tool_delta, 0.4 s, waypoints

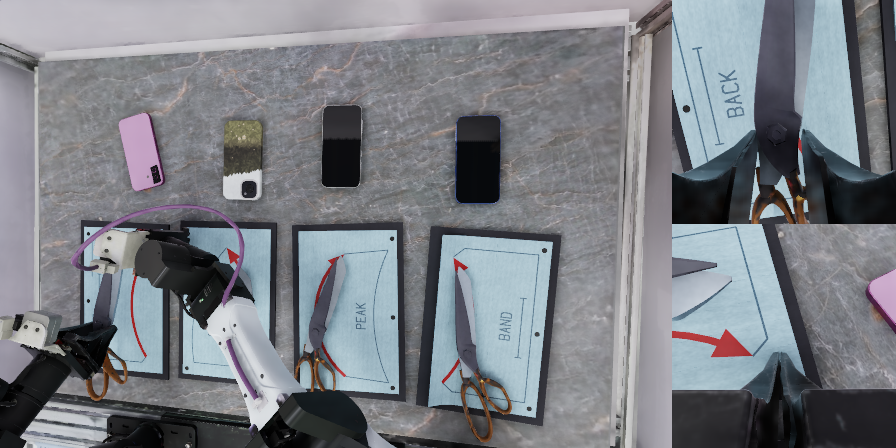R -485 656 -50, -92 31 24, 26 0 97, 0. L -550 597 -209, 9 77 63, 98 4 -18, 31. Camera 681, -19 98 -3, 98 19 0

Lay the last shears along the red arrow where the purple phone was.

R497499501500498501500 L470512528492496501482
